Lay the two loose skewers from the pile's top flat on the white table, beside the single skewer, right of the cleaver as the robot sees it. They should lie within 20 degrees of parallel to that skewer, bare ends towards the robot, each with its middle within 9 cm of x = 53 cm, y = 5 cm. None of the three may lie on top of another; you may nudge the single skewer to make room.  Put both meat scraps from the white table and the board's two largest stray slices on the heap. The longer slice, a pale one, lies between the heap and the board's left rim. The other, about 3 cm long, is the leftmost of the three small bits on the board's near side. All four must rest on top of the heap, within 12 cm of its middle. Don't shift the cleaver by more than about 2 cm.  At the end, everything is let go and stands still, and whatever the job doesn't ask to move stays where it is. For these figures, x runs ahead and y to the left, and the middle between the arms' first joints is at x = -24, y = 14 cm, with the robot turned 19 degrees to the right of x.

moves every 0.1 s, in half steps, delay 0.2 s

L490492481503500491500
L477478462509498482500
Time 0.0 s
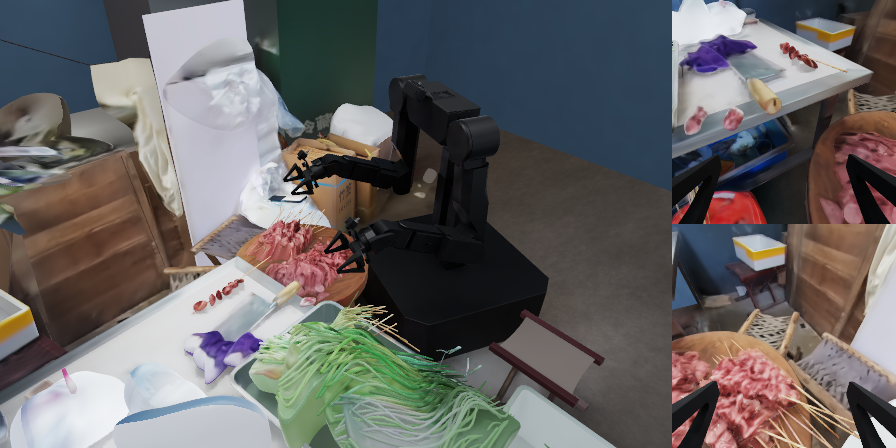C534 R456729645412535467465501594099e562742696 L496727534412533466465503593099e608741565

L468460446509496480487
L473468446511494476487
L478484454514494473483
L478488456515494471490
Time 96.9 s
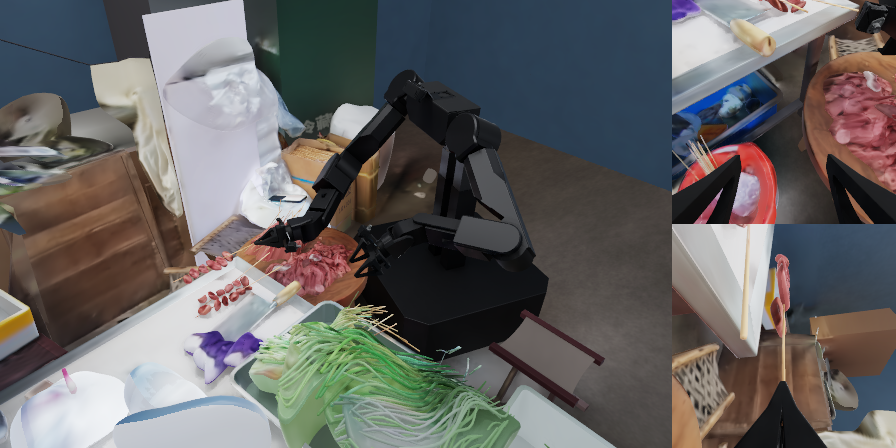C534 R436733565407507464488402513000e499710655 L512733533420558486483501599067e605681497

R504514484
R506516483
R508516484
R507512486503498499522
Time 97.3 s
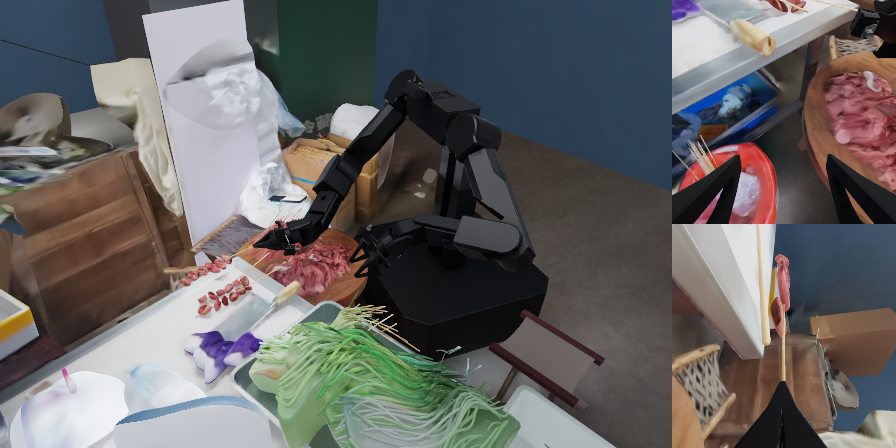C534 R435735565407506464489401513000e500710654 L512733533420558486483501599067e605681497

R509510486503498499522
R509506486502498501516
R509506486
R509508486
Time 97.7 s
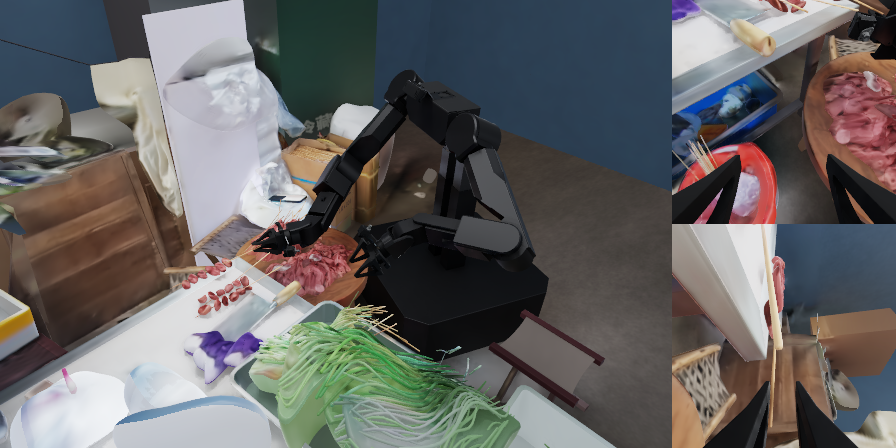C534 R435736564407506464489401513020e500710653 L512733533420558486483501599067e605681497

R509506486
R508504490
R504502495
hold
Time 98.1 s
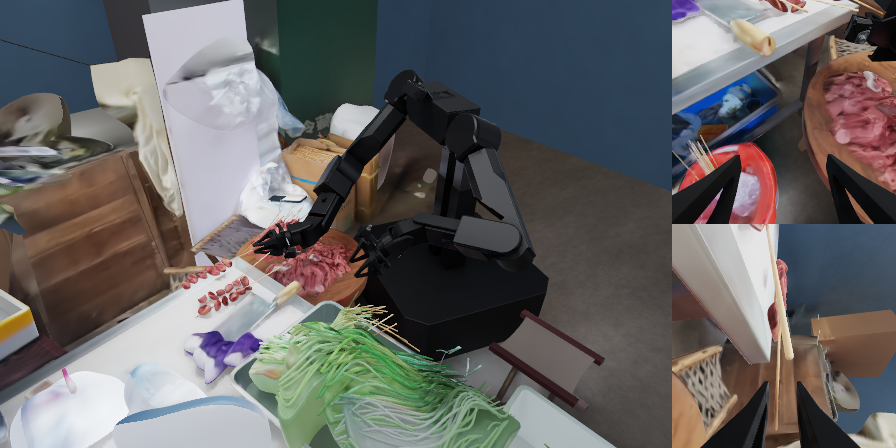C534 R436736563407506464488401512021e501710652 L512733533420558486483501599067e605681497

hold
hold
hold
hold
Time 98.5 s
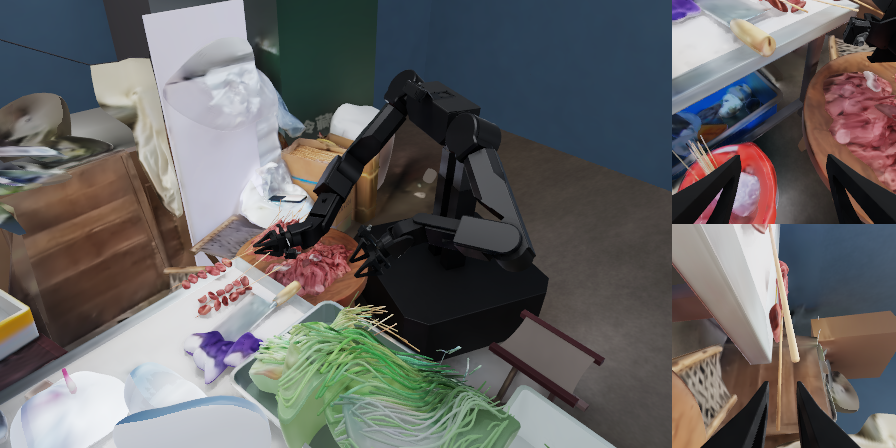C534 R436737563407506464489401511021e501711652 L512733533420558486483501599067e605681497

R519496524
R536492547
R535490544
R524480551492498493500
R524462551486500484500
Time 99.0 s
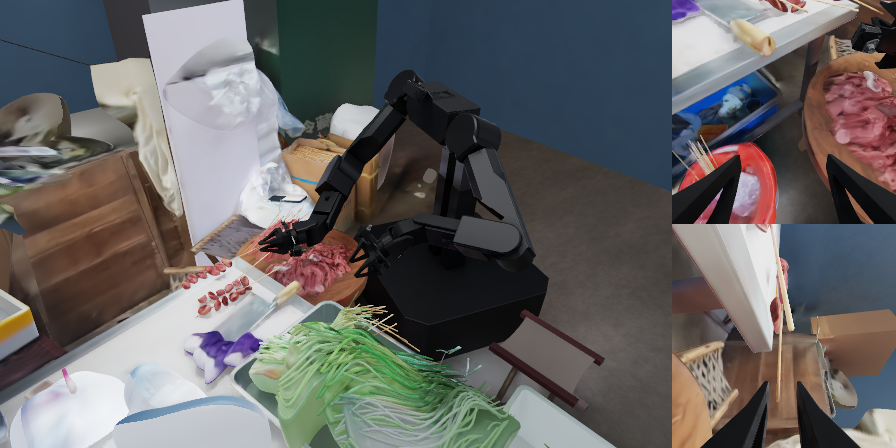C534 R440737567407507464488401511021e501713657 L512733533420558486483501599067e605681497

R518456551478500477505
R506460547476502472505
R500460540476504472506
R499458538474504472500
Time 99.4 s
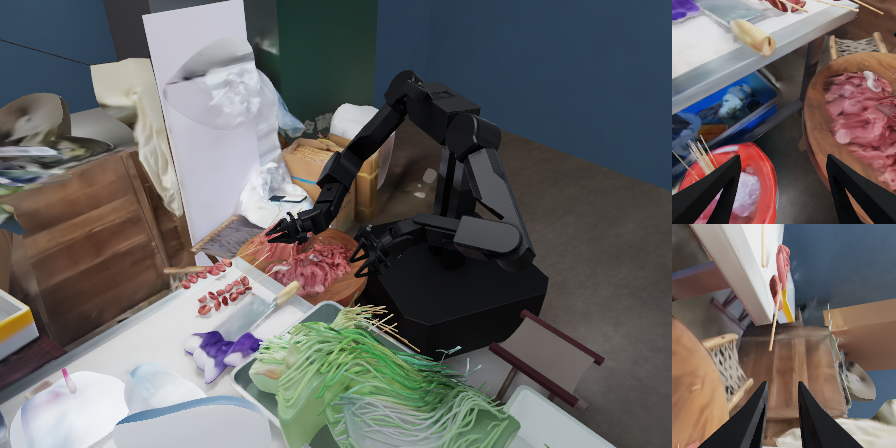C534 R445734576408517464475405518024e501715669 L512733533420558486483501599067e605681497

R497464539476504472505
R494464540478504473500
R492468540479504471505
R488462538475506474500
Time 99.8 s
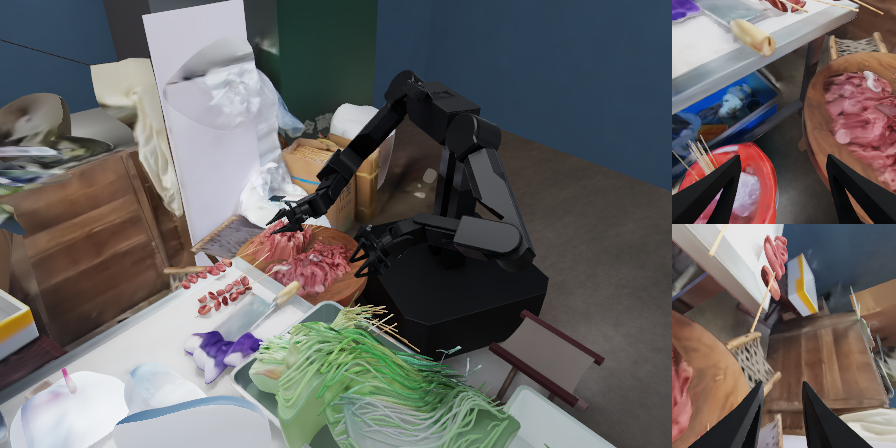C534 R446730581413532462455417532030e501716676 L512733533420558486483501599067e605681497

R488464538476506472506
R490468539478504473500
R486464540479506475505
R486466540480506474500
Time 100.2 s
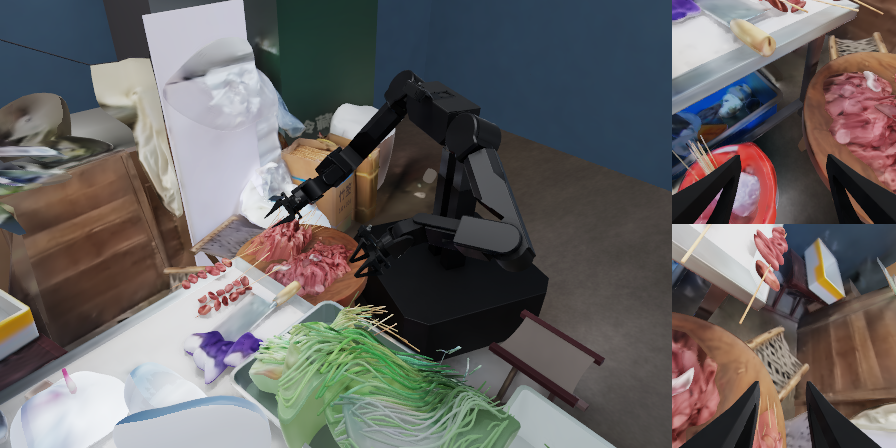C534 R445727586421545458439435545036e501716681 L512733533420558486483501599067e605681497

R486464538478504473505
R486462540478506473500e508504524
R483462543479506475506e507504522
R485464537477504475500
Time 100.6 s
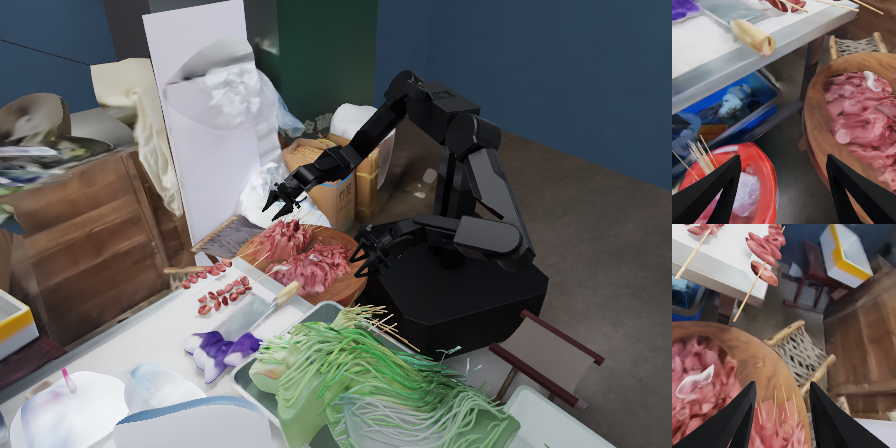C534 R444723591431556454428457555042e502716685 L512733533420558486483501599067e605681497

R484464539478504473505
R479462546480506474500
R474456548481508476500
R473452546478506477500
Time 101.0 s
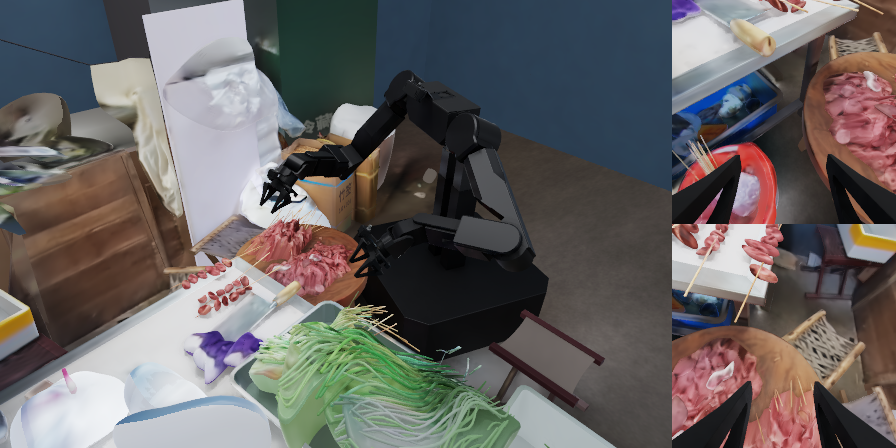C534 R443720596444563446422484561048e503717687 L512733533420558486483501599067e605681497

R475460534486506491500
R476470525497506503500
R486478514
R486480514
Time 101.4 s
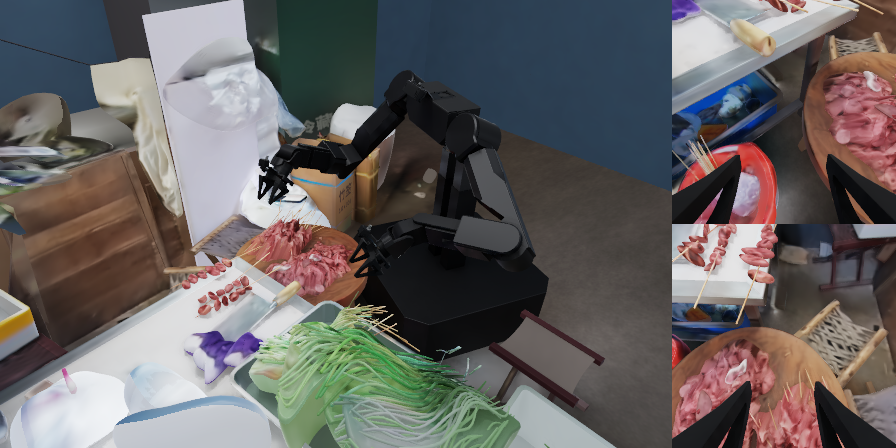C534 R441716601453565441423502563048e503717689 L512733533420558486483501599067e605681497

R486478514
R489482513
R494488506
R499492502
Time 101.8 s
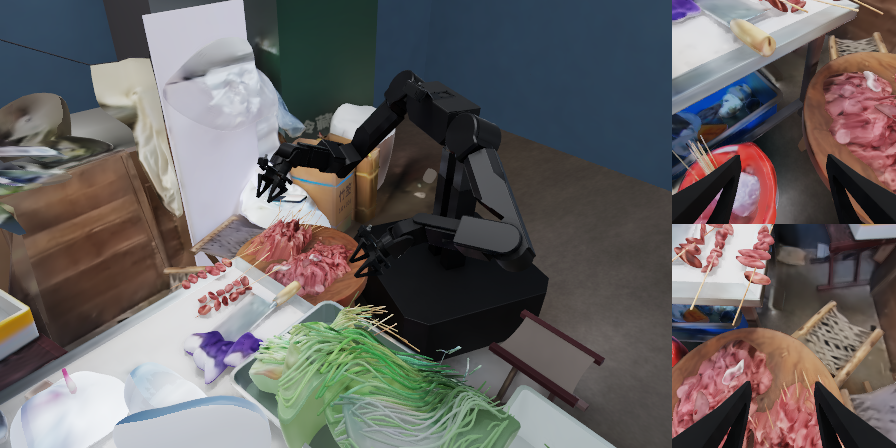C534 R440715602452565441423501564048e503717690 L512733533420558486483501599067e605681497

R500494500
R500494500
R500496500
hold
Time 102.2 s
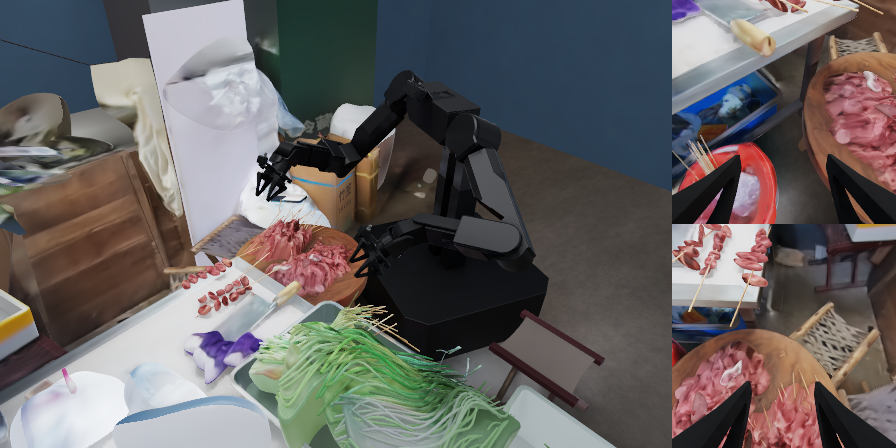C534 R439714602451564441423500564048e502716690 L512733533420558486483501599067e605681497

hold
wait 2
R498508471498502499500
R497516444497506501500
R503520439
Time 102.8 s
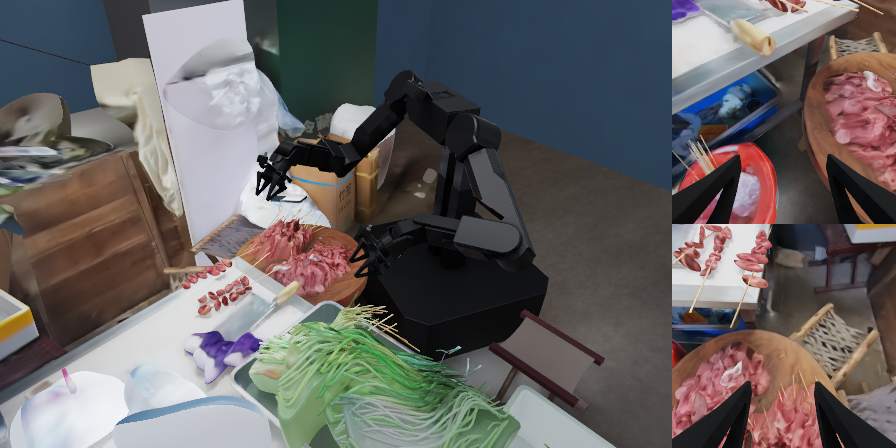C534 R439713602450564441424500565048e502716689 L512733533420558486483501599067e605681497

R514534424499500496490
R500538428498506499490
R505540415499504497495
R508542414499506496494
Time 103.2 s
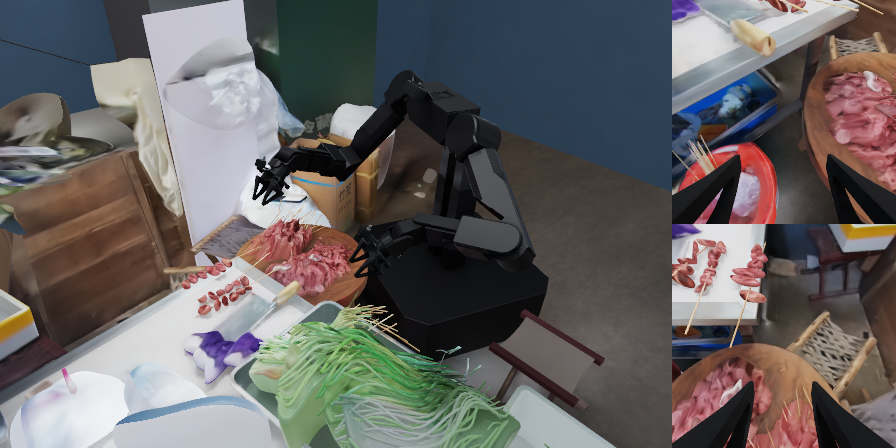C534 R437714594444560443428499569041e502717682 L512733533420558486483501599067e605681497

R505544415499506497494
R505546417501506498500
R506550425501504496500
R505546434501502496500
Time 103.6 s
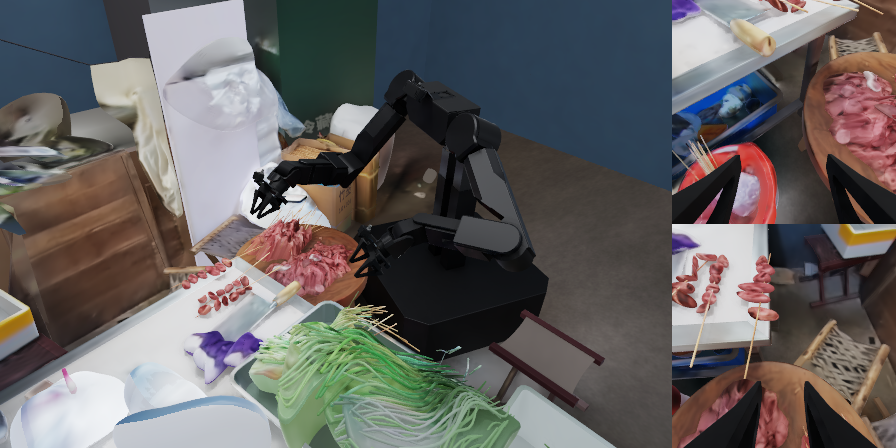C534 R436718580439557445433500574032e503717670 L512733533420558486483501599067e605681497

R502544448503504497500
R506538453
R510530459503500497500
R507528469
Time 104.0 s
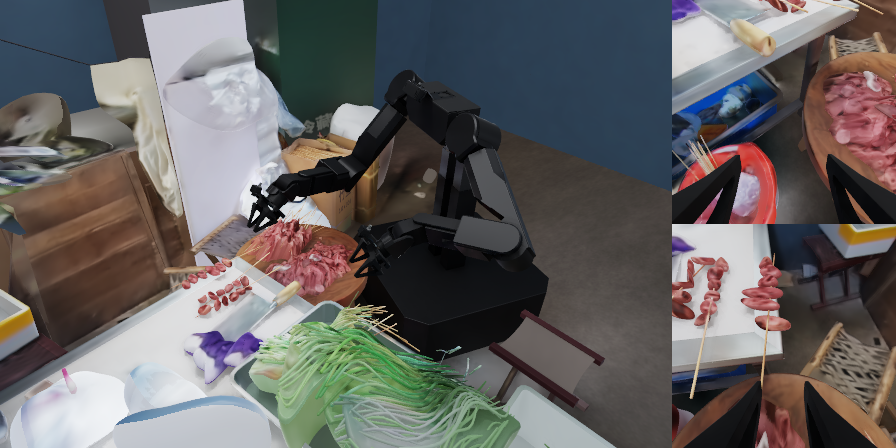C534 R434724571437556447436501577032e504716661 L512733533420558486483501599067e605681497

R506528470e491486484
R508528473e490484488
R506526477
R502528482
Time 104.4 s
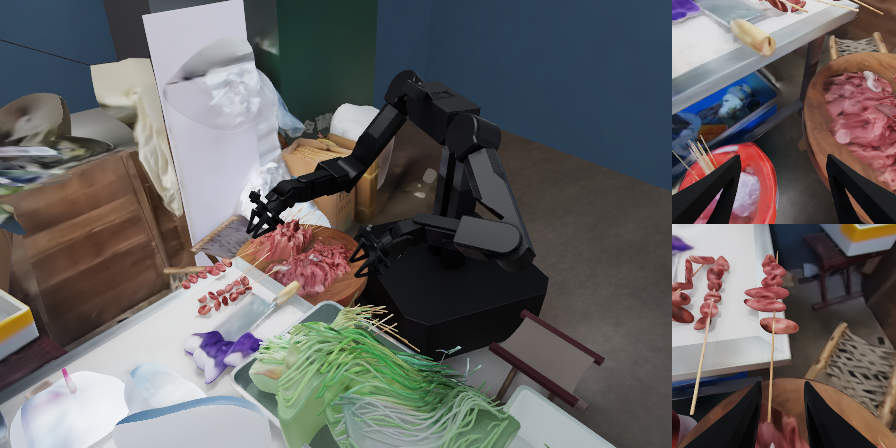C534 R434726566436556447436501577032e503715657 L512733533420558486483501599067e605681497

R504532482
R510526478
R515518476
R517514476e497492490
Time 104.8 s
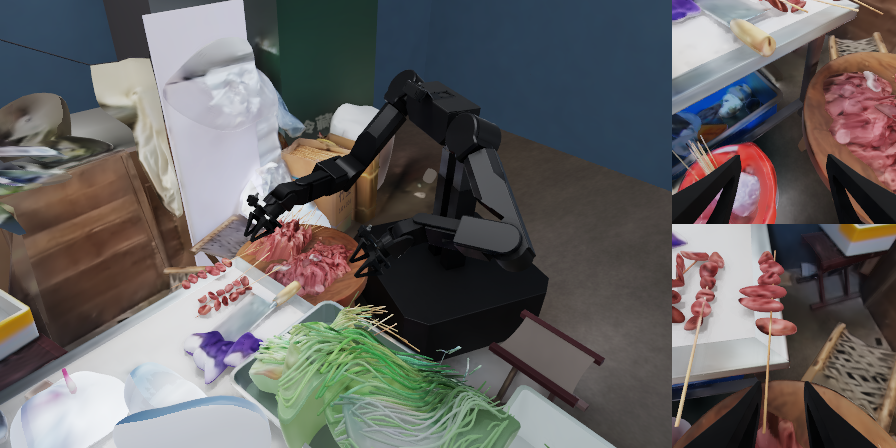C534 R432729566436556448437499578032e502713656 L512733533420558486483501599067e605681497

R516512478e496494492
R511512487
R507514492
R509516493
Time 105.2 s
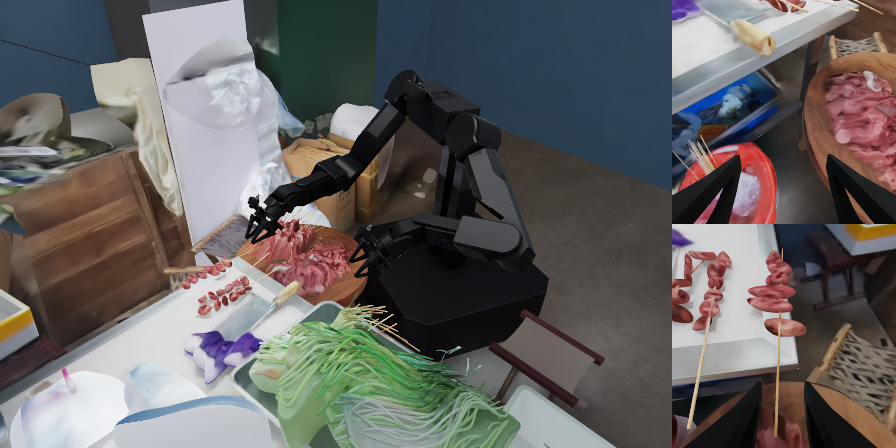C534 R433729564437557447436500577032e501713656 L512733533420558486483501599067e605681497

R507512492
R507506492
R507504492
R506502494
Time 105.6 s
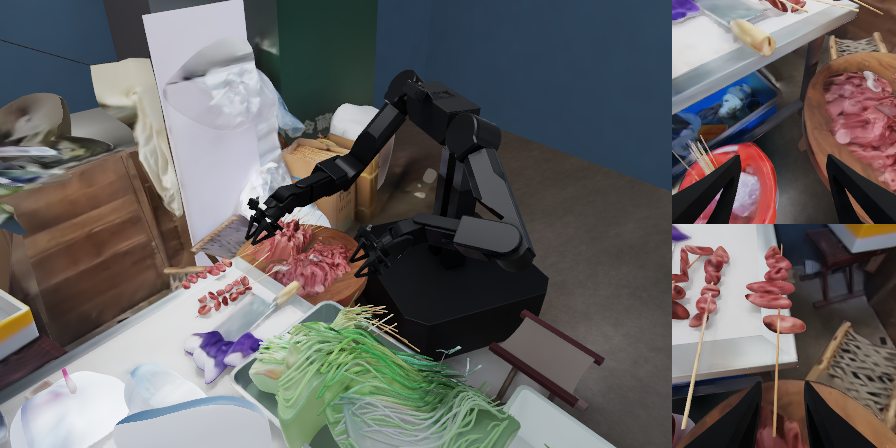C534 R433731564437558448436500577032e501712656 L512733533420558486483501599067e605681497

R503502497
hold
hold
R496514492
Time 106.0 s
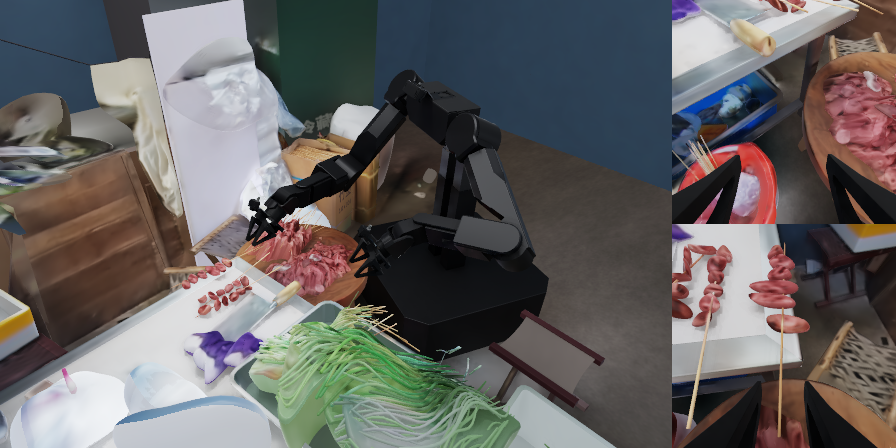C534 R433731563437558447436500577032e501712655 L512733533420558486483501599067e605681497

R491528488
R488538487
R484532490
R488518493
R489512494
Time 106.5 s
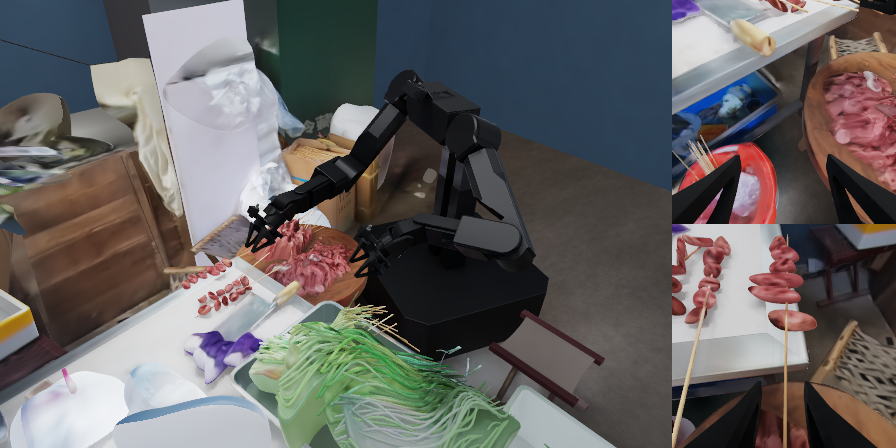C534 R432736561437557447436500577032e502712653 L512733533420558486483501599067e605681497

R488510493
R491506497e486482497
R494502500e485484501
R490496505
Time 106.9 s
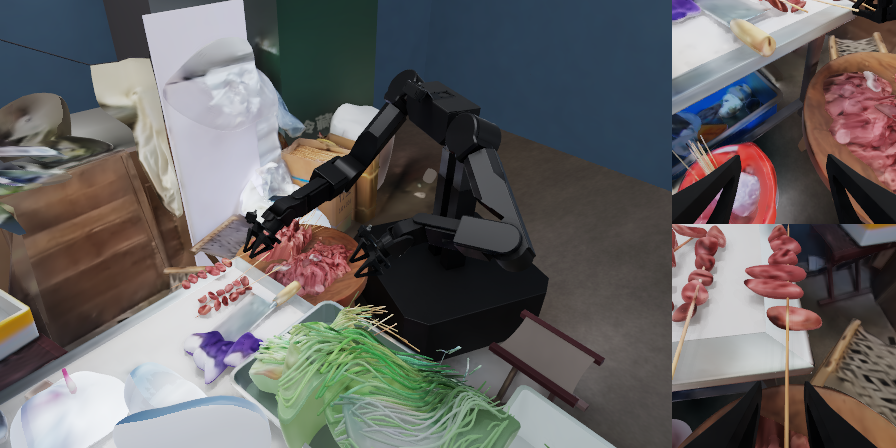C534 R431740559438558447436501577032e501710650 L512733533420558486483501599067e605681497

R484498514501504503467
R486500514501504503467
R490500511502502501483
R491500512
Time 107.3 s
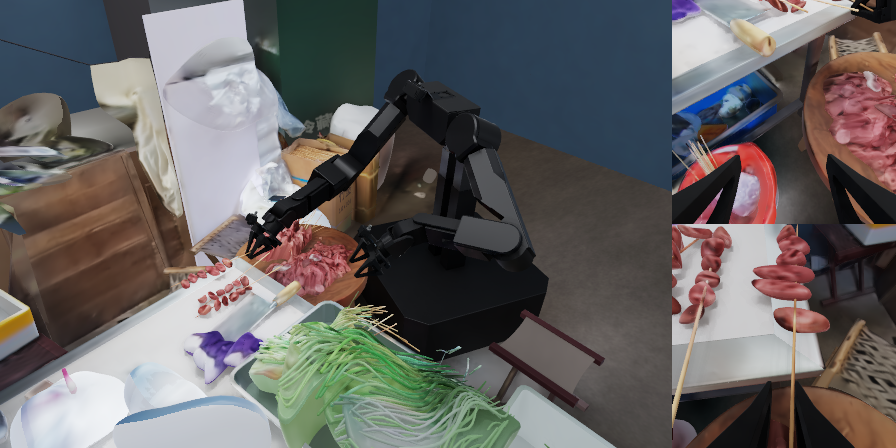C534 R432740557438557447436501576008e500709649 L512733533420558486483501599067e605681497

R490498511
R490498511
R494498506499500502500
R501498498499496502500
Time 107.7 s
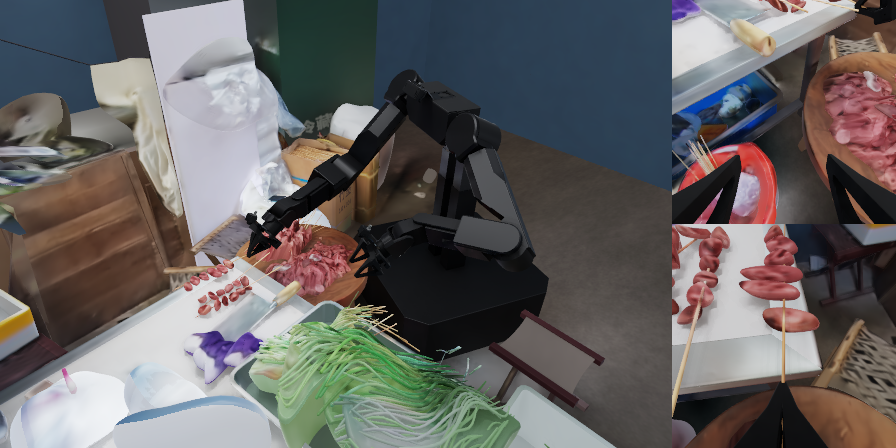C534 R431740558438558447436501577000e500709650 L512733533420558486483501599067e605681497

R507498492500494500500
R510498491500492500500
R509496488498492499500e487488506
R509496488498492499500e487486506
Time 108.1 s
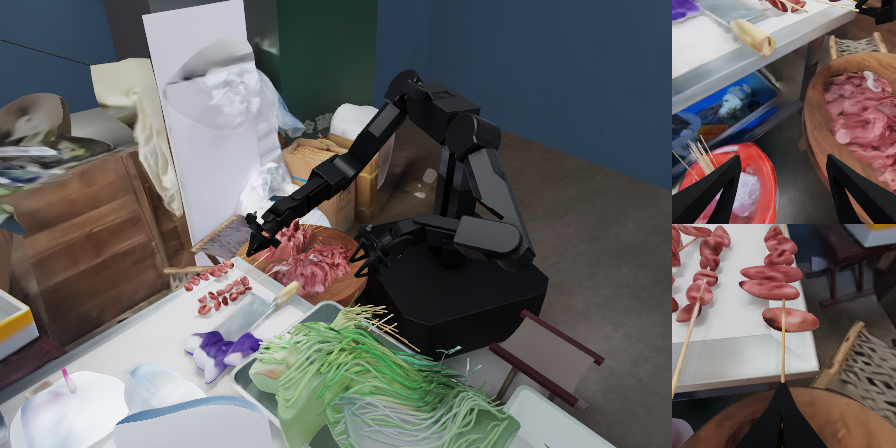C534 R431740558439557446434500575000e500708650 L512733533420558486483501599067e605681497

R507496492503494503500
R506500496
R506498496
R503498497
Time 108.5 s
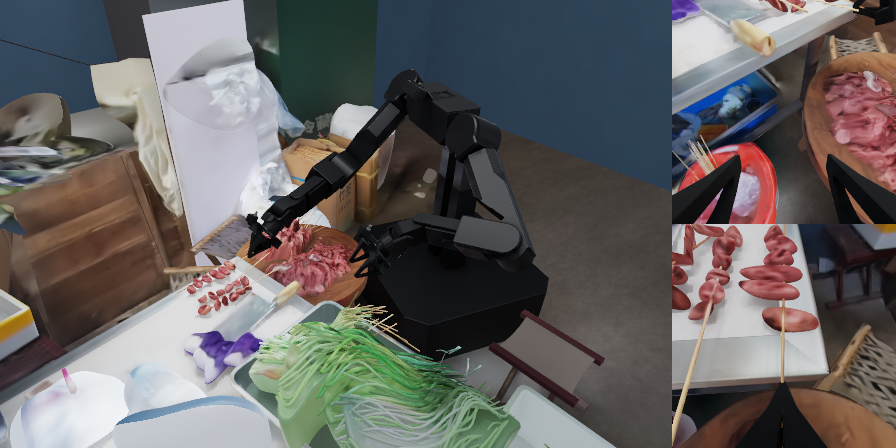C534 R432740556441557443431500572000e498707651 L512733533420558486483501599067e605681497

R504498495
R503498497
R503498497
R503498497
R503500497
R503498497
R503500497
R503498497
R503498497
R503498497498498499528
R503498497498498499528
R503500499500500500520
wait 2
